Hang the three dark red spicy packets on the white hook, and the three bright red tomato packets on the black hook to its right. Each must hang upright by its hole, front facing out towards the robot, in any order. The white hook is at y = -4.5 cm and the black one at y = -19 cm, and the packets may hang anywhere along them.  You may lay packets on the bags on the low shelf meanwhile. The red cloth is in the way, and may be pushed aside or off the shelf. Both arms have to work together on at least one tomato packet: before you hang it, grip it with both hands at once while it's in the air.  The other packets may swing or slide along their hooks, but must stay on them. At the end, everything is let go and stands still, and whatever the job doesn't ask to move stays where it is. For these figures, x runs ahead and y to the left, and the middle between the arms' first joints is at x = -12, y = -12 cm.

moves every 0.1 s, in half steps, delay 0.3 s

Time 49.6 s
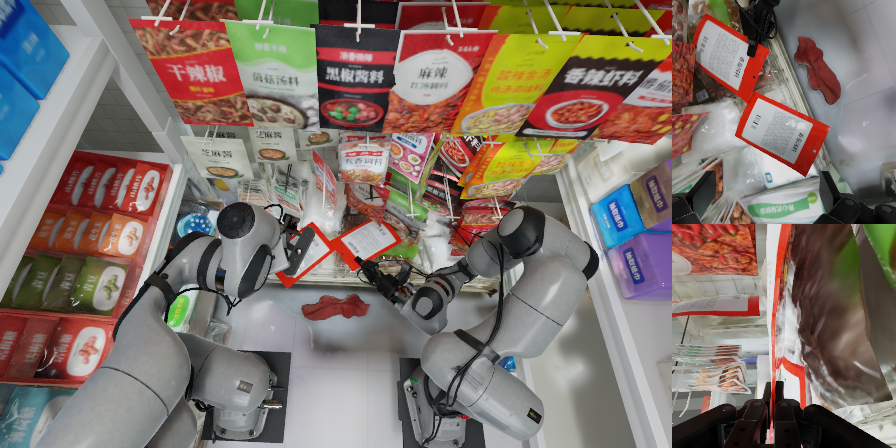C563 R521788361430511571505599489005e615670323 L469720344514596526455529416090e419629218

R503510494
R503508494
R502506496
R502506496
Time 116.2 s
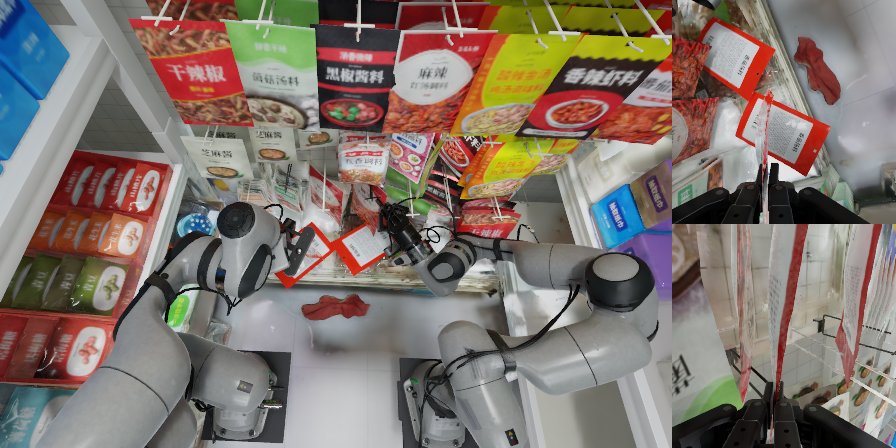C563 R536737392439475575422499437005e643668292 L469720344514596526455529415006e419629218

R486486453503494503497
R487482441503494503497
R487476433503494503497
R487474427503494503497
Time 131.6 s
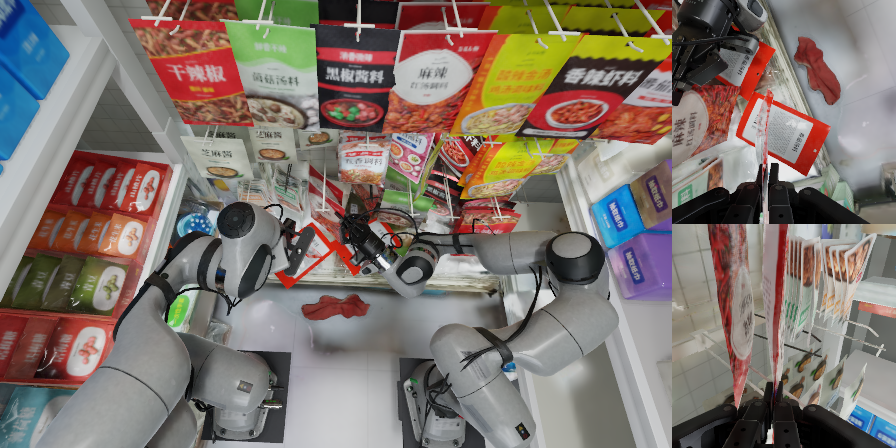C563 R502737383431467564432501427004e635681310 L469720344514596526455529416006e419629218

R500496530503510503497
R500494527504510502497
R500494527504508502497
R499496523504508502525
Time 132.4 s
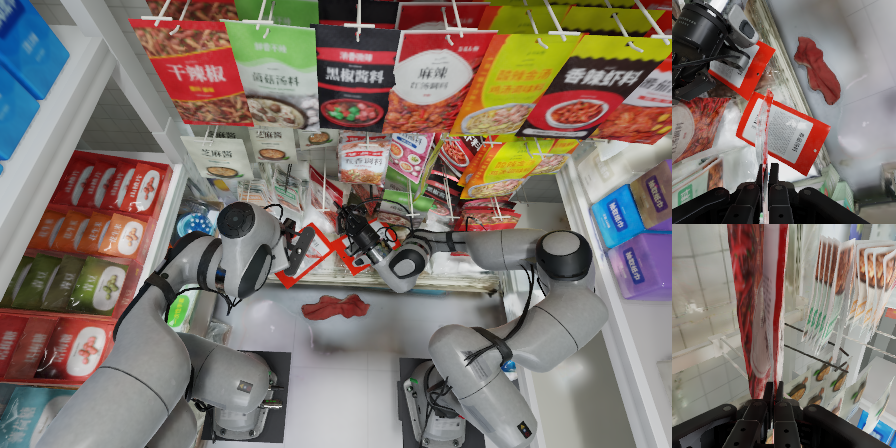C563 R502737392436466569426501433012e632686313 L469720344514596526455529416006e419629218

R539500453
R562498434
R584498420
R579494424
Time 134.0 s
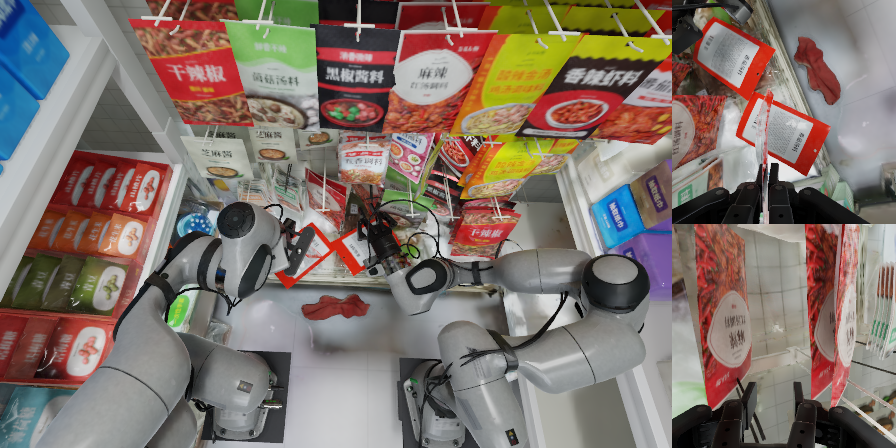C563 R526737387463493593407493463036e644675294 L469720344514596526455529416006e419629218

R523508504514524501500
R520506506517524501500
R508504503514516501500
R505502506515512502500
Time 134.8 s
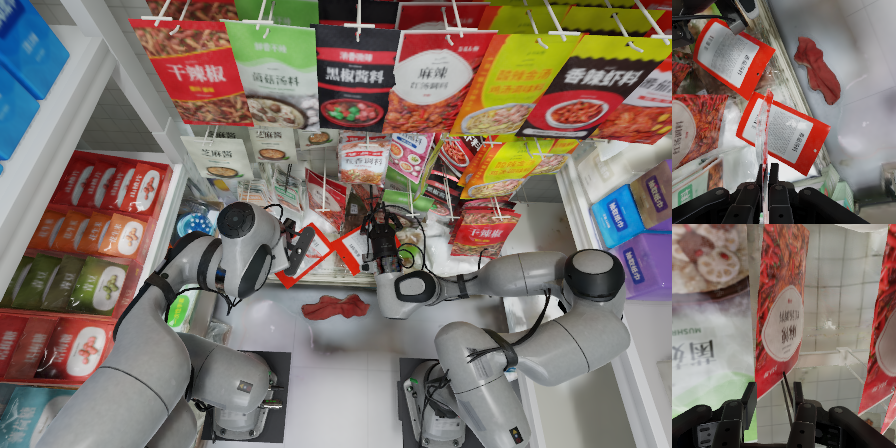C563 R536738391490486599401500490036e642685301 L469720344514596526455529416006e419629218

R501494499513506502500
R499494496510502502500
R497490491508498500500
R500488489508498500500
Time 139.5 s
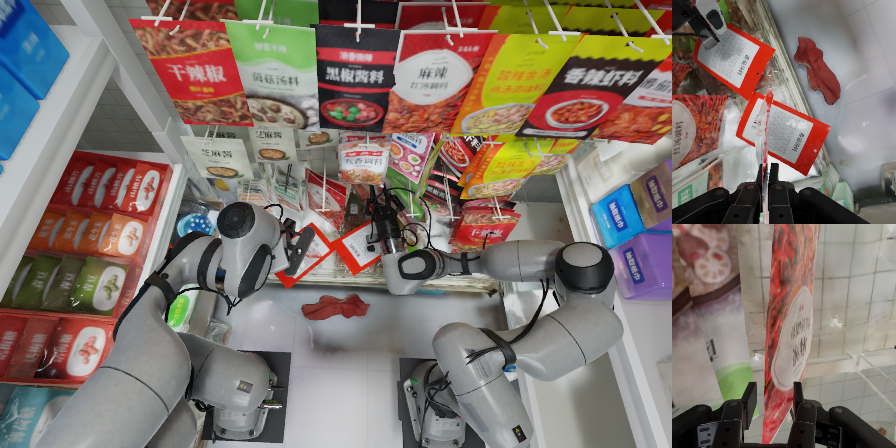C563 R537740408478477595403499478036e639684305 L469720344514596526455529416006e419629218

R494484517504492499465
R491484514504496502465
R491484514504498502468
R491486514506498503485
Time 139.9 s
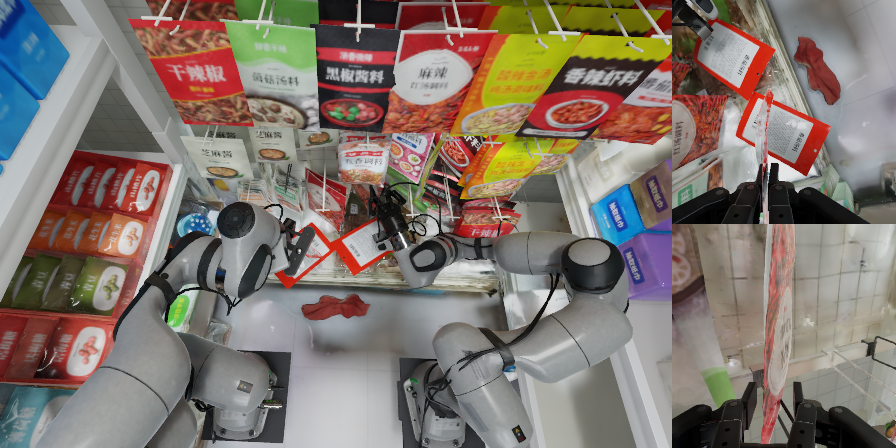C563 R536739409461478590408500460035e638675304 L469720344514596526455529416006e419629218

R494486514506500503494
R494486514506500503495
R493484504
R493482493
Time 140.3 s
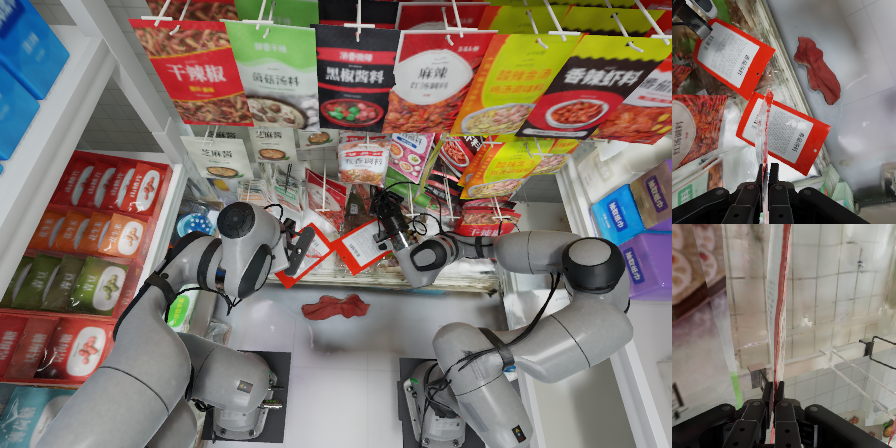C563 R535739409460478589409500459006e638674304 L469720344514596526455529416006e419629218

R493482469503490503496
R495480445503480503496
R497482421504470502496
R498484401501462499496
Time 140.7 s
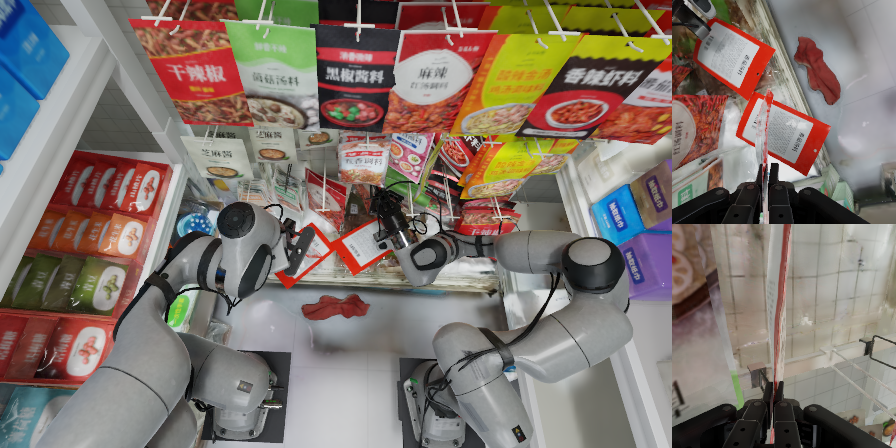C563 R535739410460477589409500459005e638674303 L469720344514596526455529416006e419629218

R497488385500456497496
R496494375497454494496
R496496375497454494496
R495496380497454494496
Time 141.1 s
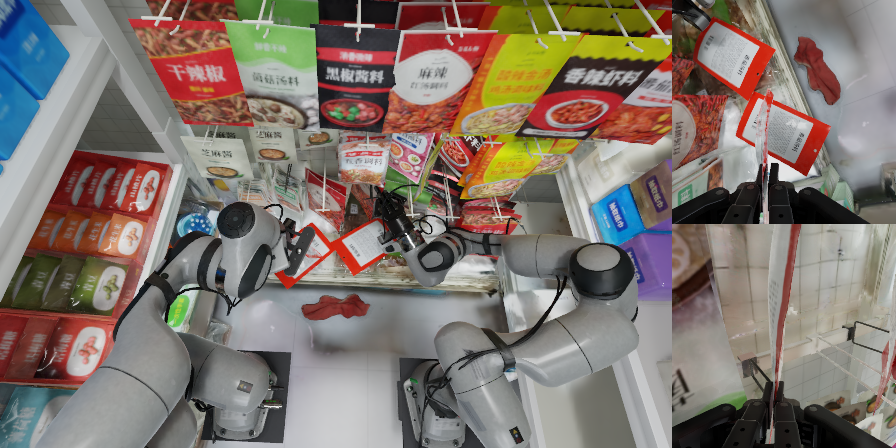C563 R536737404449474582415499447005e641673299 L469720344514596526455529416006e419629218

R492498406496468496496
R490498433496480496496
R487494441497492497496
R487490439
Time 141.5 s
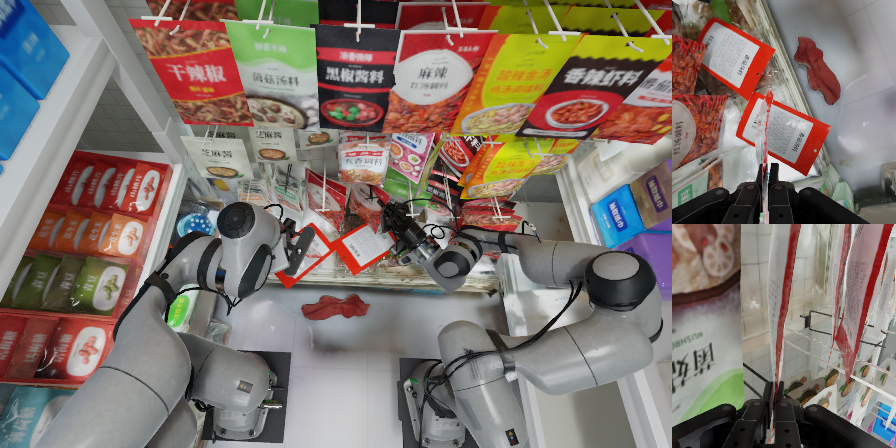C563 R537736391432474569429500430006e642665292 L469720344514596526455529416006e419629218

R486484429
R487480422
R486476417
R486472417
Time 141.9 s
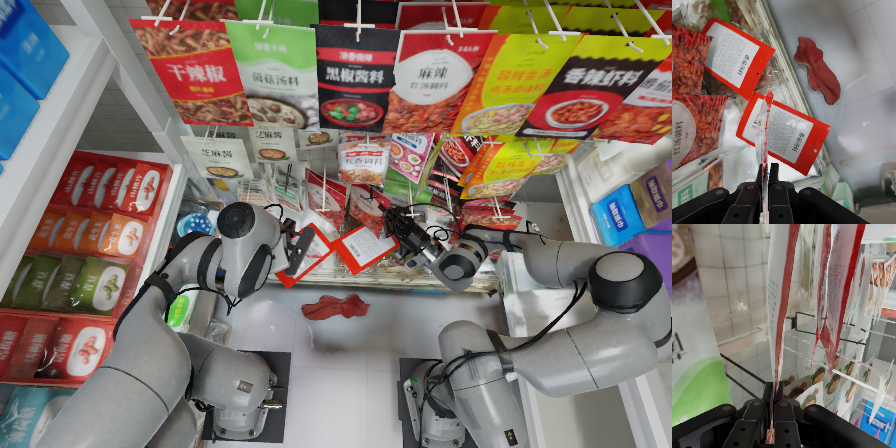C563 R537736387429476566432500427005e641661290 L469720344514596526455529416006e419629218

R488476402
R490478386504496499496
R495482398
R509486398
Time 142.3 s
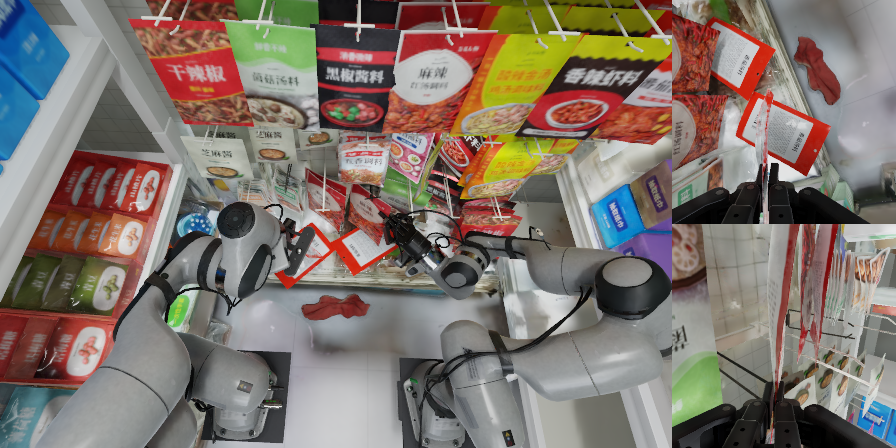C563 R537735380428476566433499426005e641658286 L469720344514596526455529416006e419629218

R518490396503504500496
R520492389
R520490413501506501495
R509488413501504501495
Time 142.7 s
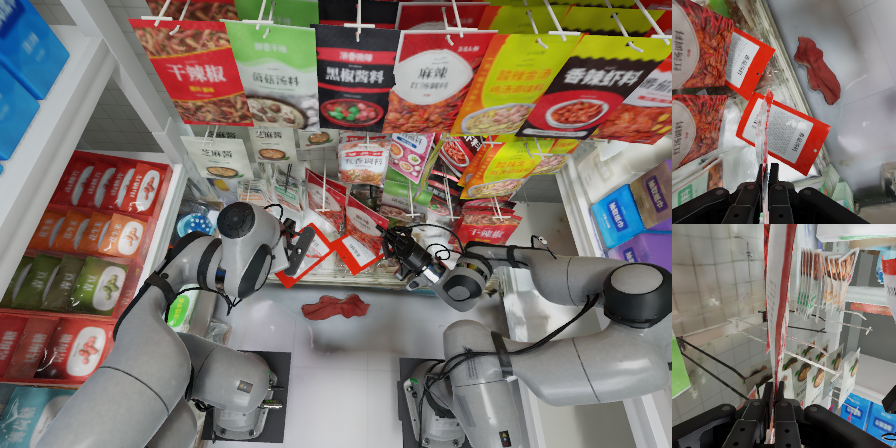C563 R534734367425477562436500423006e641654281 L469720344514596526455529416006e419629218

R496488408
R489488406504500502495
R464486429503498503495
R442484455503494503495
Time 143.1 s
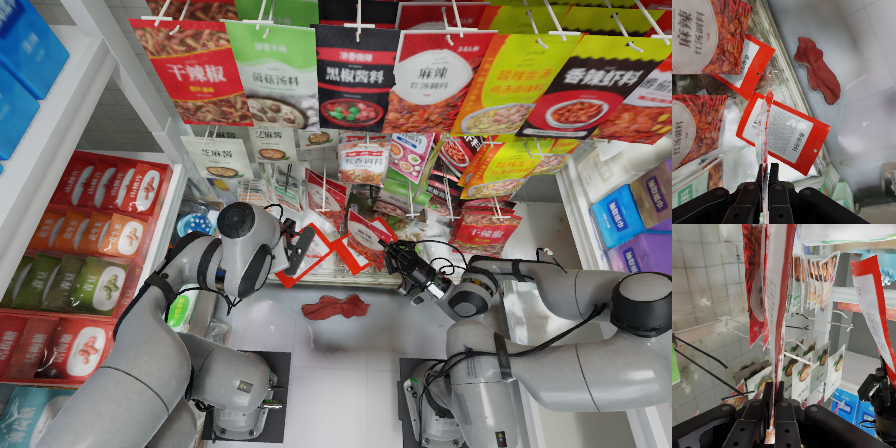C563 R535735355424477561438499422006e641652275 L469720344514596526455529416006e419629218

R441482475504496502495
R424486491504492502495
R411490507503492503495
R422492513503494503495
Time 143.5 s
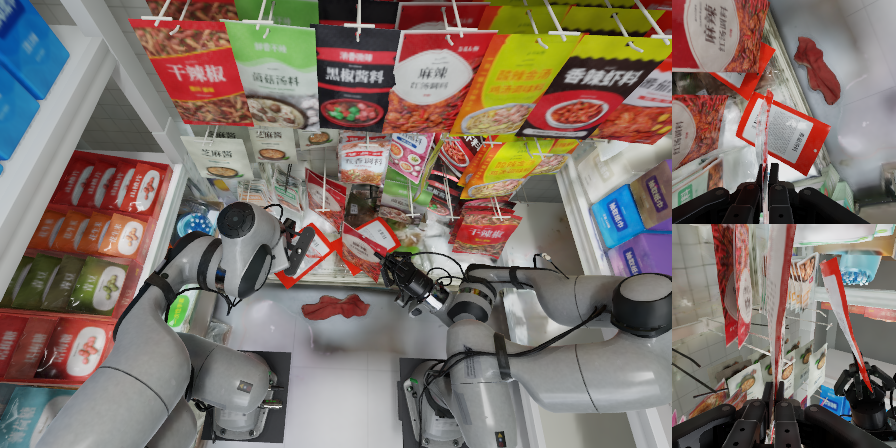C563 R530735346421477557442499419006e641651275 L469720344514596526455529416006e419629218

R418494527
R418494538501502504495
R438496536501506504495
R442494543500512506495
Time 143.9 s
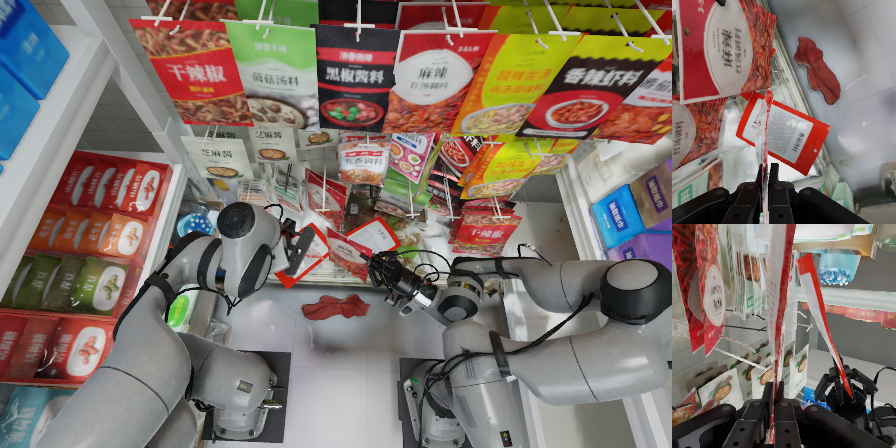C563 R519734345416477550449501414006e639652283 L469720344514596526455529416006e419629218

R452496548498518504495
R459498549498522504495
R469498537500518503495
R475498532500516503496
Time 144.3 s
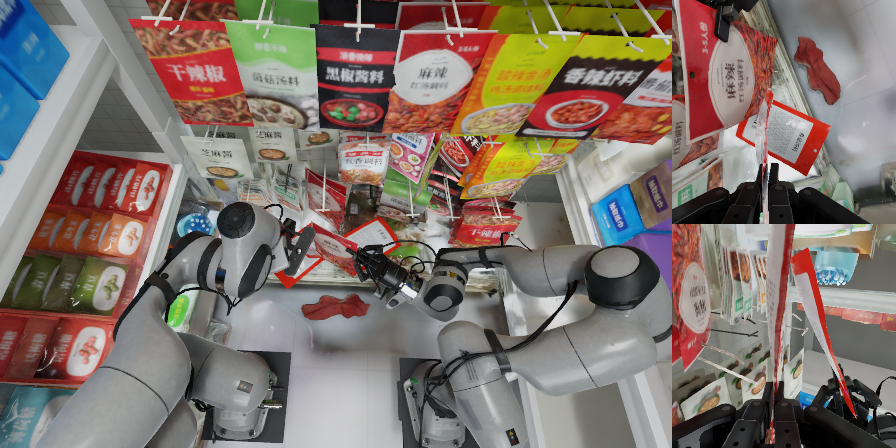C563 R509734350416477549450501413006e637657292 L469720344514596526455529416006e419629218

R480500532499516501496
R482500530499518501496
R483500526499516501496
R482500522499514501496
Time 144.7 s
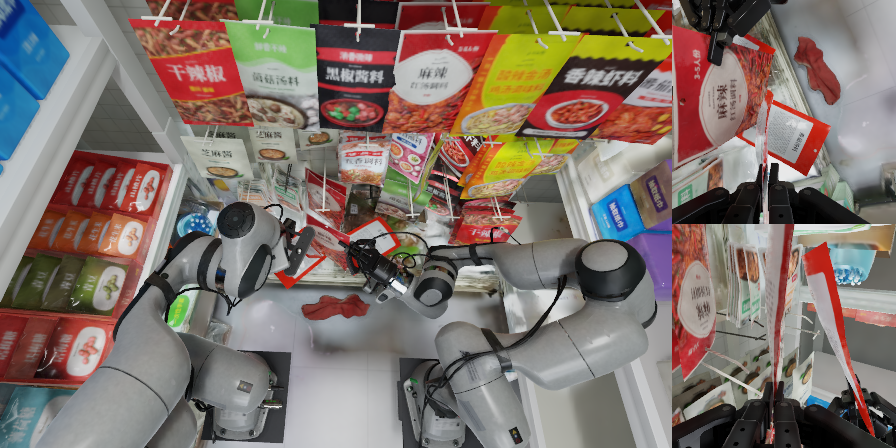C563 R505733356419476553446501416005e637662298 L469720344514596526455529416006e419629218

R484500521499514501496
R486500521499514501496
R486500521499514501496
R490500515499512501496
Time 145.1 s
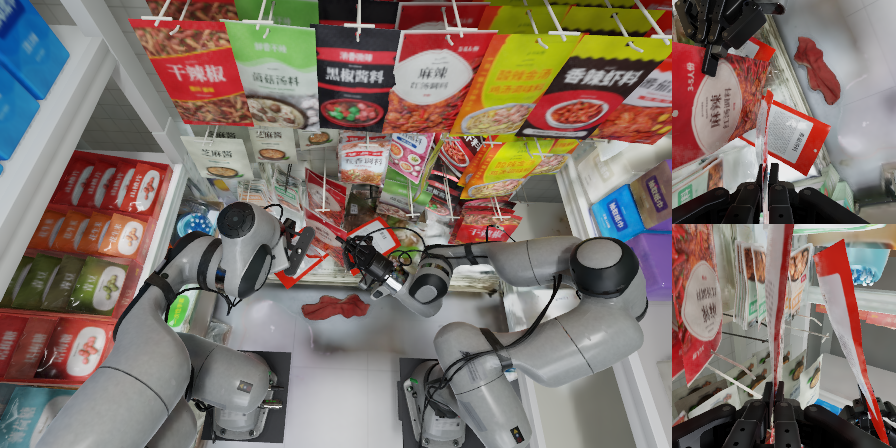C563 R503733359421476556442501418005e637665300 L469720344514596526455529416006e419629218

R493500510499512501496e510530505
R495500507499510501496e511526500
R498500504497510500496
R498500504497510500496
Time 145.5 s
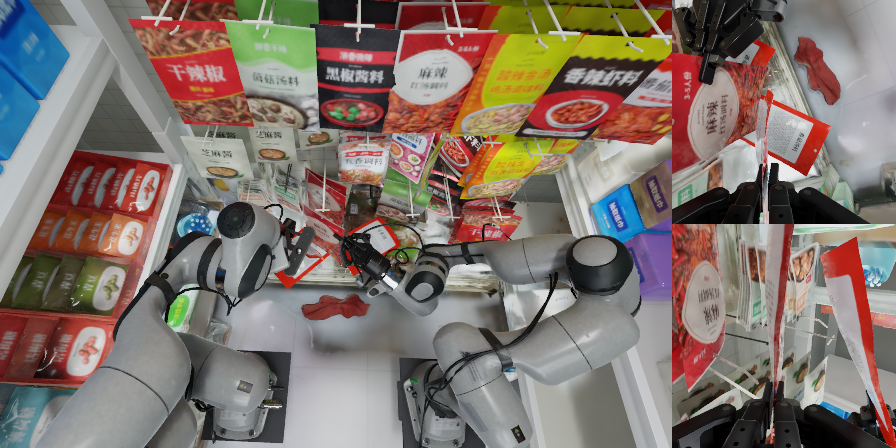C563 R501733362422475557441501420005e636667302 L469720344514596526455529416006e419629218

R500500503497510500496
R499498499499508501496
R499498496
R500498494
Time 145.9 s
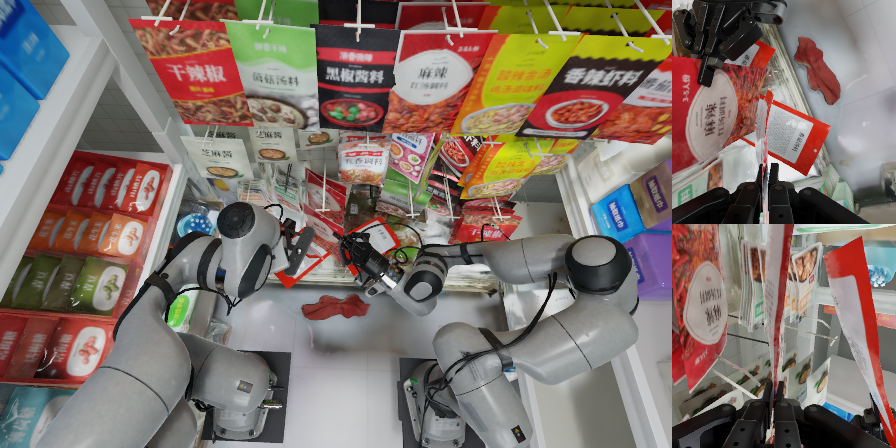C563 R501733363423476559439500421005e636668302 L469720344514596526455529416006e419629218

R503500494
R504500496
R507502499
R507502499
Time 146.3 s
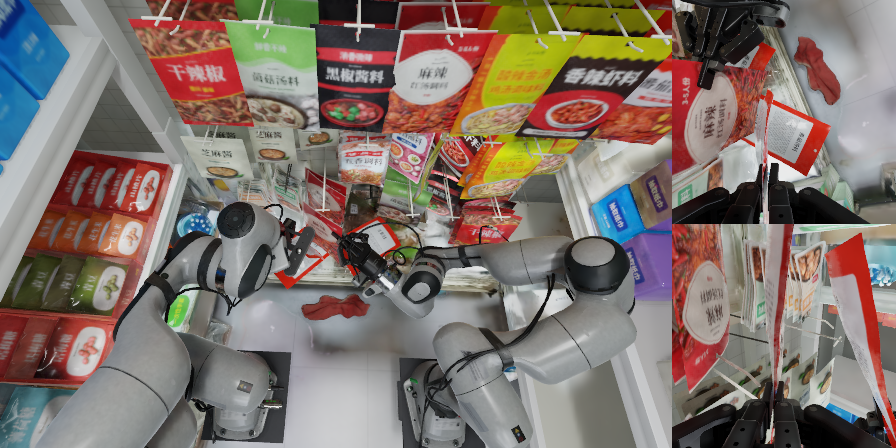C563 R500733362425475561437500422005e637670303 L469720344514596526455529416006e419629218

R507502499
R507502499
R504502499
hold
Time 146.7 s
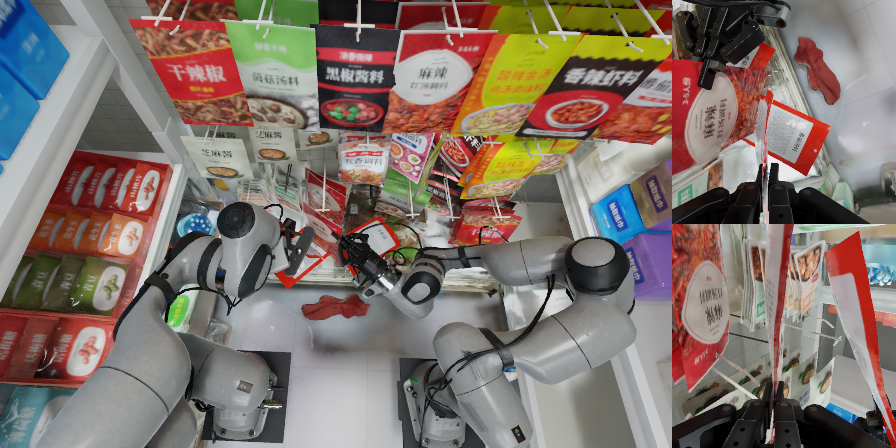C563 R500733362425475561437499422005e637671303 L469720344514596526455529416006e419629218

hold
hold
R505500514508498503496
R512502530514496509496
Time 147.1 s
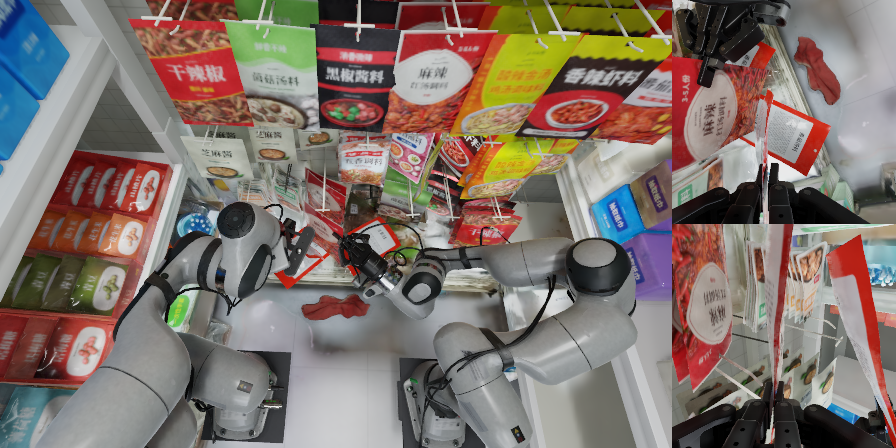C563 R501734362425476562436499423005e638671302 L469720344514596526455529416006e419629218

R512502530514496509496
R505502526508496509496
R492502515504494507496
R484498506503494509496
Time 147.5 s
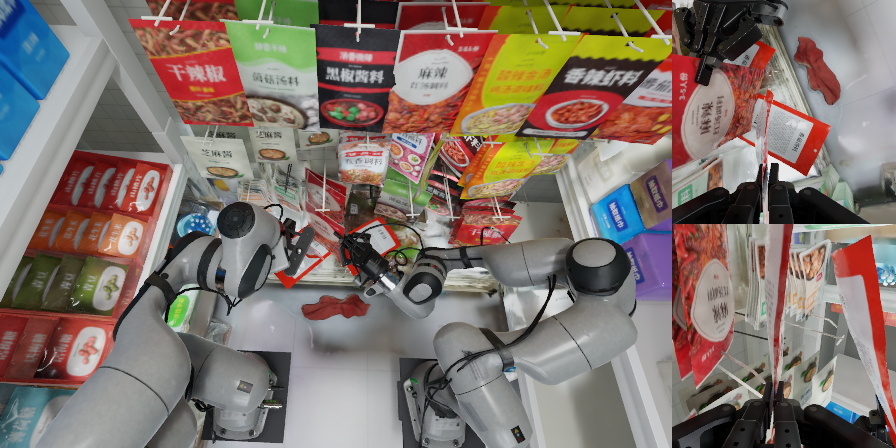C563 R502733364426473561436501423005e638671302 L469720344514596526455529416006e419629218

R485502511501494507496
R488508519501494507496
R492514527501494507496
R495516530501496504496
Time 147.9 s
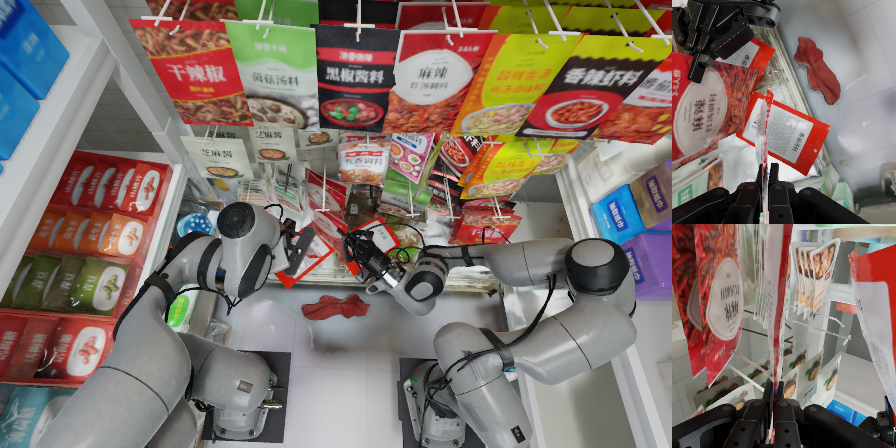C563 R504734366426471561436503423005e638672302 L469720344514596526455529416006e419629218

R495516530501496504496
R497514530
R500514530
R502512526
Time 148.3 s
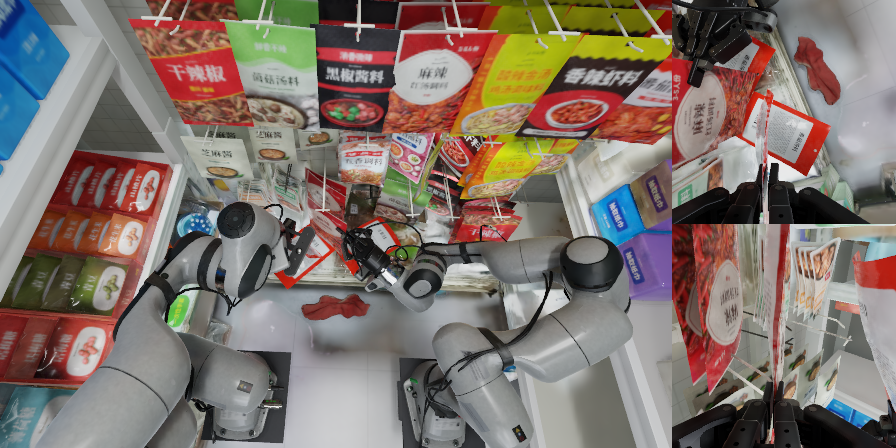C563 R503735368425470560437503423005e637674304 L469720344514596526455529416006e419629218

R505510523
R503510524
R503510527
R502510531
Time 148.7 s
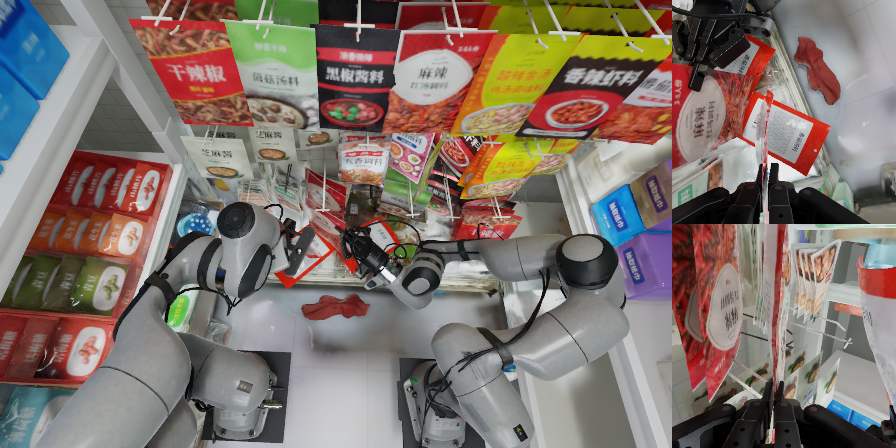C563 R502736369425470559438504422006e636675306 L469720344514596526455529416006e419629218

R500512535
R502510534
R504510531
R506510527
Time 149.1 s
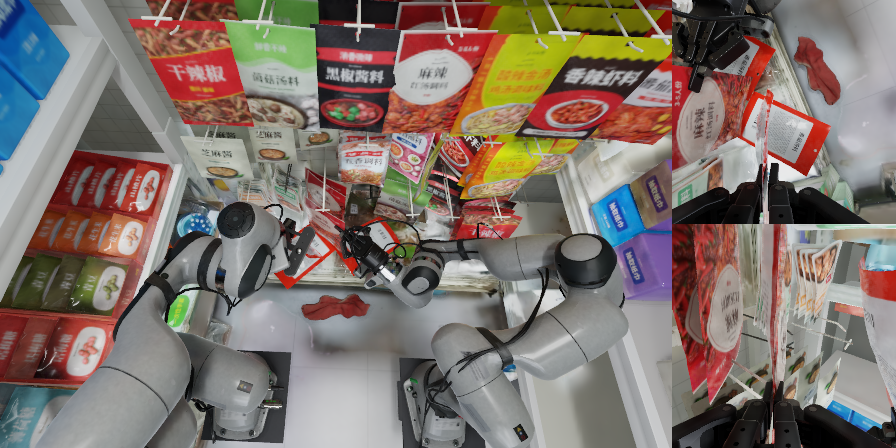C563 R502736370425470558438504422005e636675306 L469720344514596526455529416006e419629218

R508508526496502504496
R508508526496502504496
R509508524
R509508524
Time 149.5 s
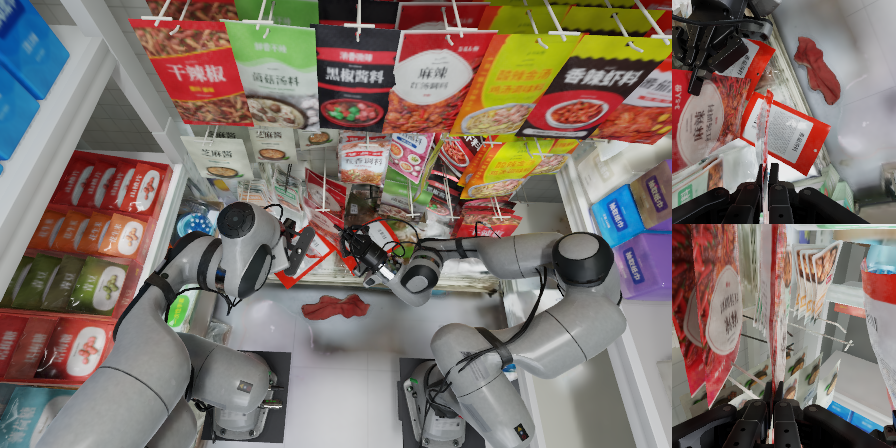C563 R501737371424469558438504422005e635675307 L469720344514596526455529416006e419629218

R508508523
R508508520
R508506520
R509506519
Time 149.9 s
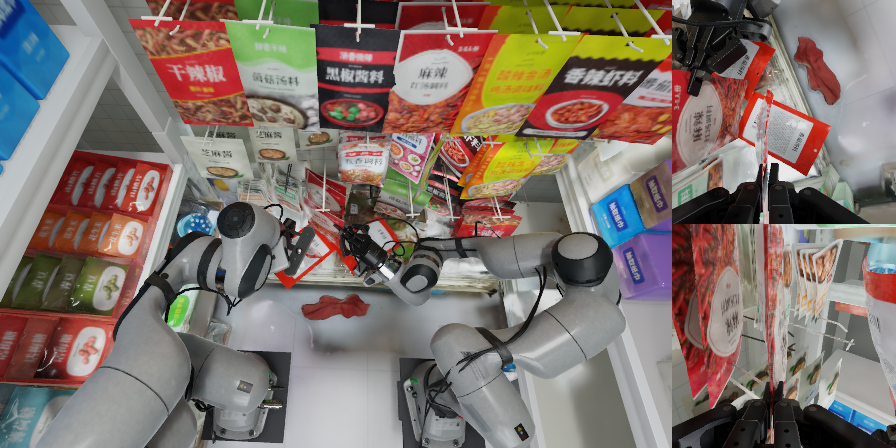C563 R501737372425469558438502421005e636676307 L469720344514596526455529416006e419629218

R508506517
R508506514
R508506514
R507506513
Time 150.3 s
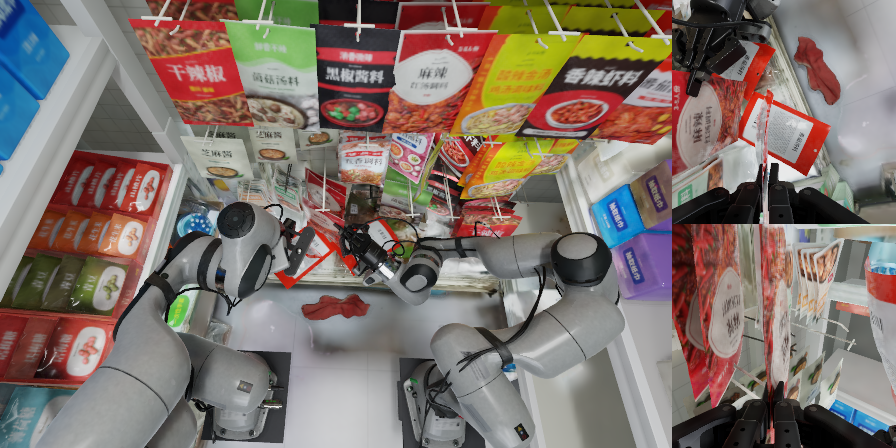C563 R502737372425469558438502421005e636677308 L469720344514596526455529416006e419629218

R507506513
R507506513
R507506513
R507506513
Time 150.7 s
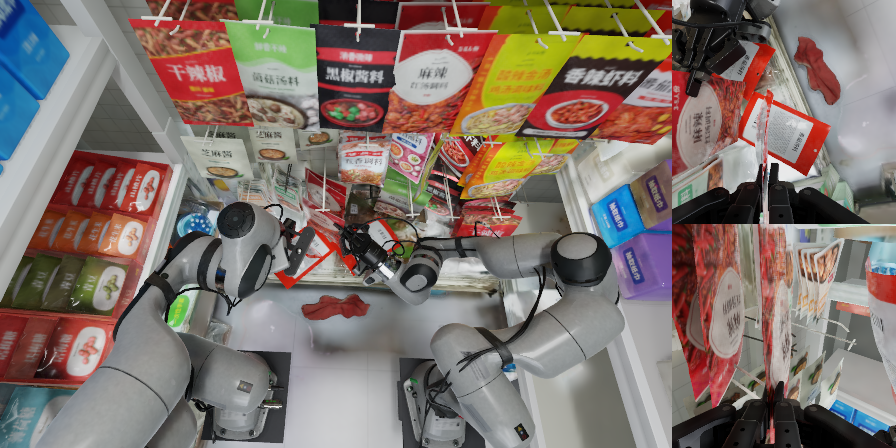C563 R502737372425468558438502421005e636677308 L469720344514596526455529416006e419629218

R507506513
R507506513
R507506513
R507506513
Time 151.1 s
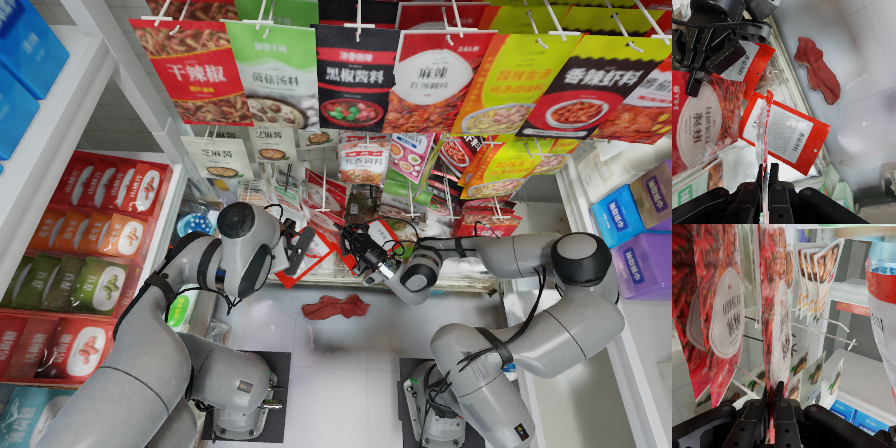C563 R502737372425468558438502421006e636677308 L469720344514596526455529416006e419629218

R507506513
R507506513
R507506510
R507504510
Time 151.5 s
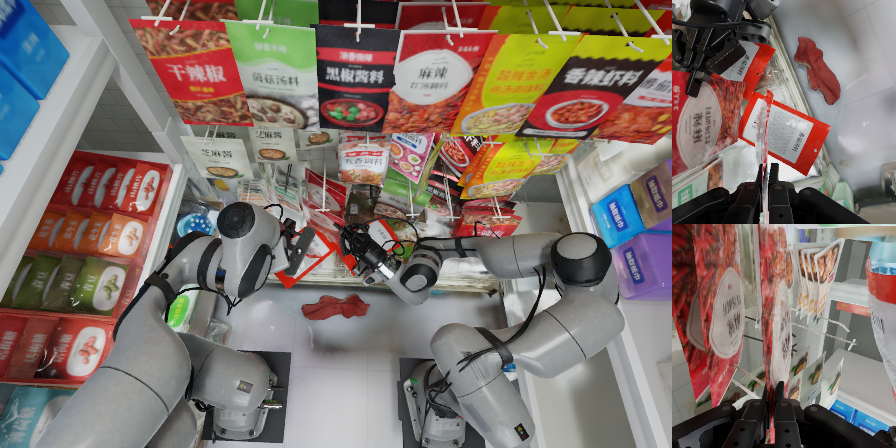C563 R502737372425468558438502421006e636677308 L469720344514596526455529416006e419629218

R505504509
R505504509
R505504509
R505504509
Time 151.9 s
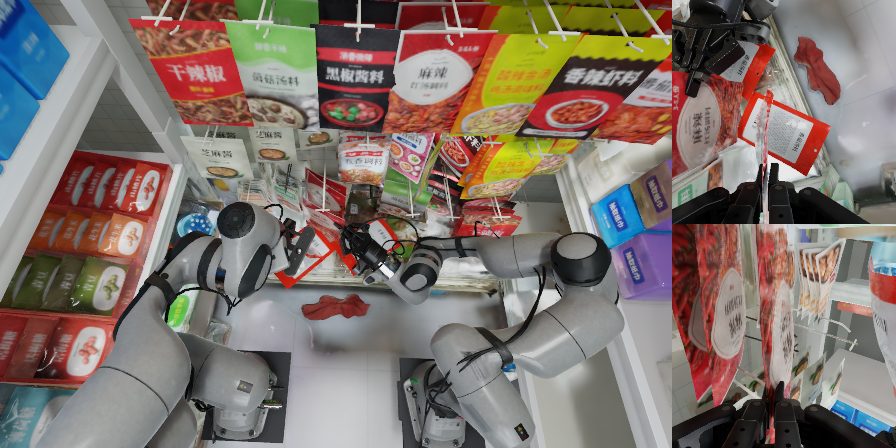C563 R502737373425468558438502421006e636677308 L469720344514596526455529416006e419629218

R505504509
R505504509
R505504509
R505504509
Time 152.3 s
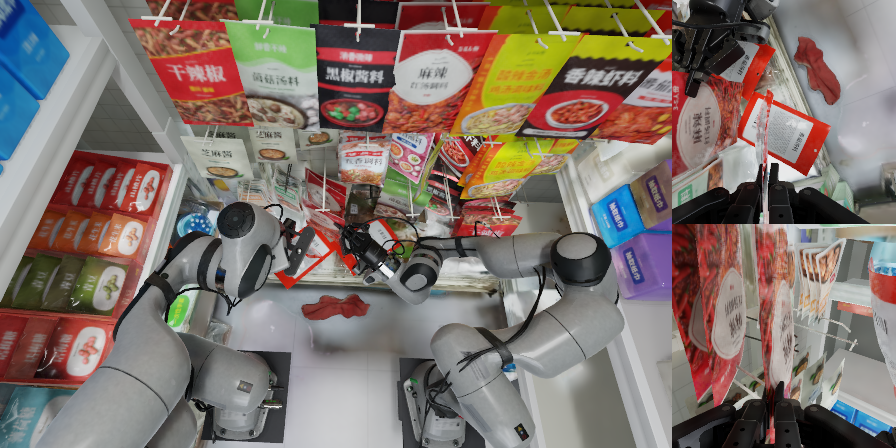C563 R502737373425468558438502421006e636677308 L469720344514596526455529416006e419629218

R505504509
R505504509
R505504509
R505504509
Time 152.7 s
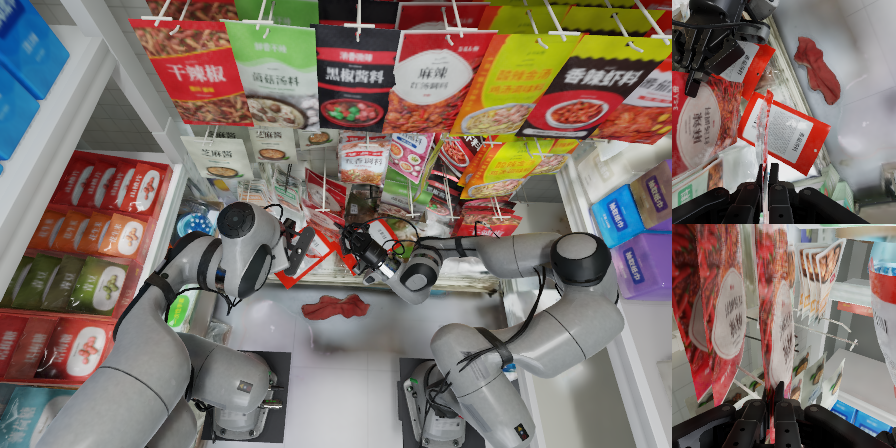C563 R502737373425468558438502421006e636677308 L469720344514596526455529416006e419629218

R507504507
R507504507
R505504506
R505504506
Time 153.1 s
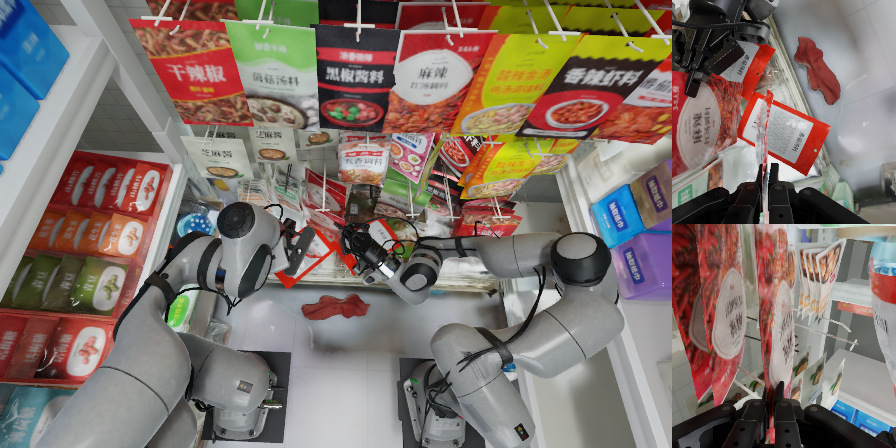C563 R502737373425468558438502421006e636677308 L469720344514596526455529416006e419629218

R505504506
R505504506
R505504506
R505504506
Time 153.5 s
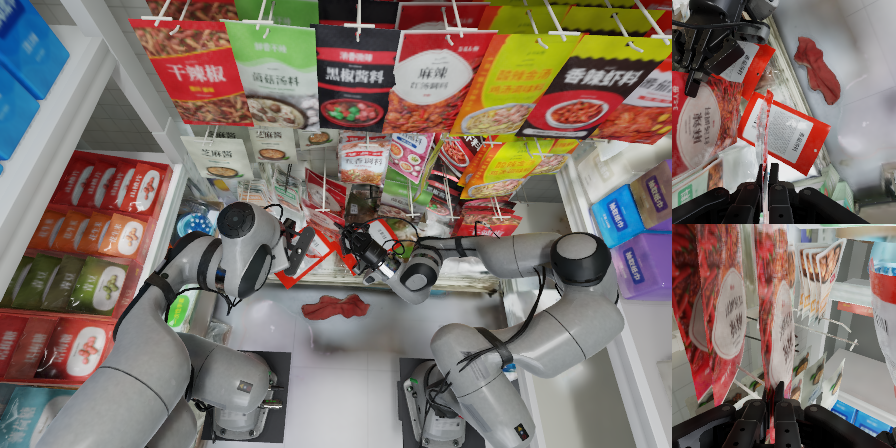C563 R502737373425468558438502421006e636677308 L469720344514596526455529416006e419629218

R505504506
R505504506
R505504506
R505504506
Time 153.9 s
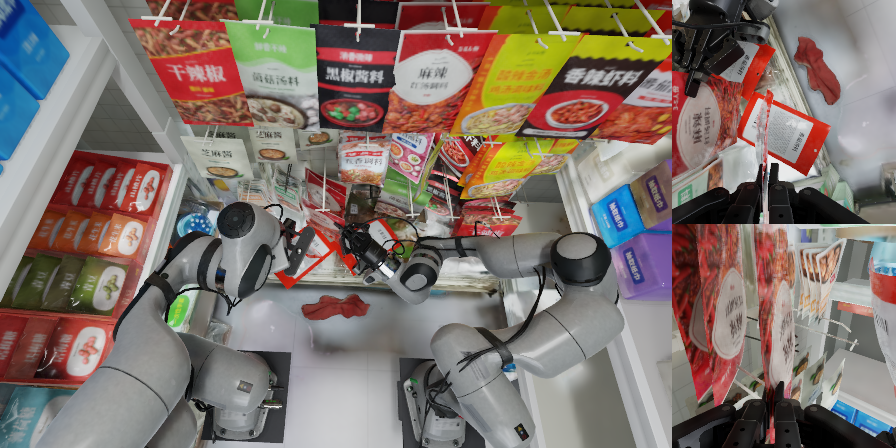C563 R502737373425468558438502421006e636677308 L469720344514596526455529416006e419629218

R505504506
R505504506
R505504506
R505504506
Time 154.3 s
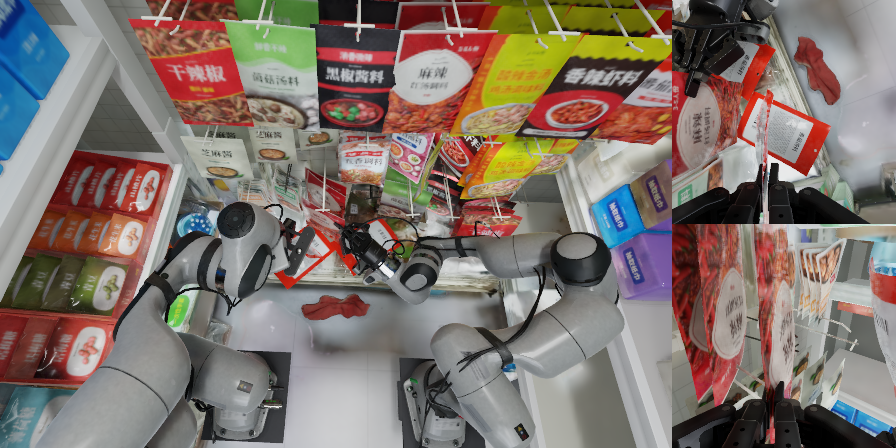C563 R502737373425468558438502421006e636677308 L469720344514596526455529416006e419629218

R505504506
R505504506
R505504506
R505504506
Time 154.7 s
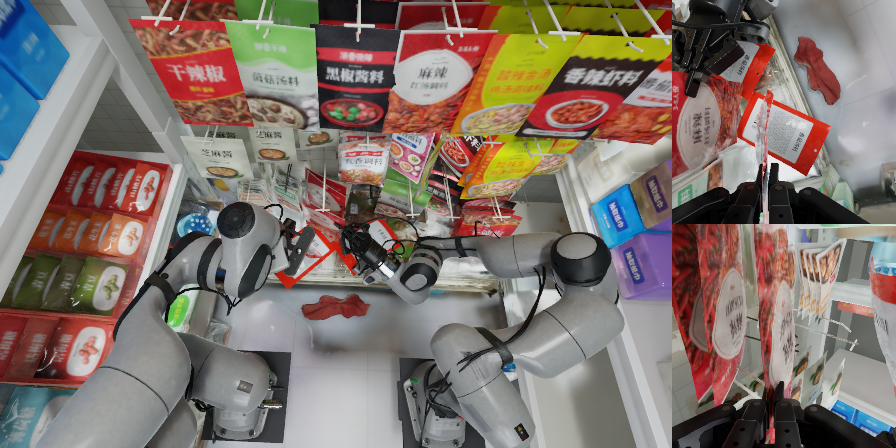C563 R502737373425468558438502421006e636677308 L469720344514596526455529416006e419629218

R505504506
R505504506
R505504506
R505504506
R504500496
R505494487
R504488477
R503484468
R503478456
R502474449
R502470443
R501466442
R498466445
R496468452
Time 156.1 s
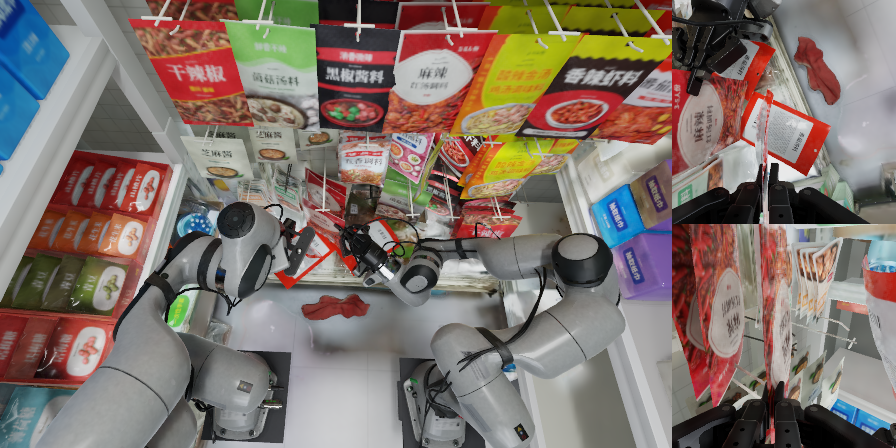C563 R502737371425469559438500421006e636677307 L469720344514596526455529416006e419629218

R494472459504500496496
R494478459506500495496
R496484457506500495496
R496490455504498496496
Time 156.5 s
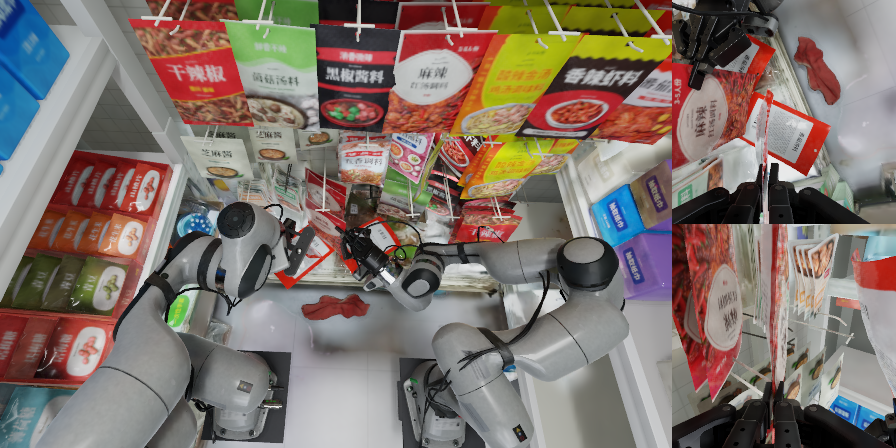C563 R503736369426469560437498422005e638677305 L469720344514596526455529416006e419629218

R495496453503498494496
R493500452503498494496
R493498454504496496496
R493494457504496496496
